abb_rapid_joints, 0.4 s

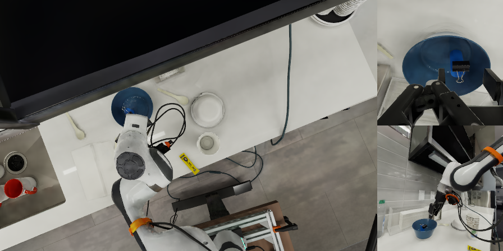R joints 13 11 6 -118 -6 152 5, 640 215 151, 38 10 -92, -33 95 -3, 52. Camera 547 25 1013, 4 -1 -100, -28 -96 0
MoveAbsJ [13.1,10.6,5.8,-118.5,-5.9,152.2,5.0], vmax, fine, tool0;
g_MoveTo 51.9;

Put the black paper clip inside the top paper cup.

MoveAbsJ [13.7,12.7,6.2,-116.7,-5.0,154.1,6.7], vmax, fine, tool0;
g_MoveTo 52.5;
